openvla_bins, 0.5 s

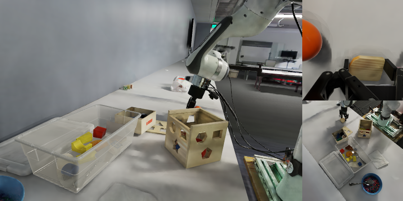R 178 84 964, -34 91 23, -21 17 -96, 68. Camera 357, 8 -96 -29

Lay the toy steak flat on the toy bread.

129 116 125 128 128 128 245
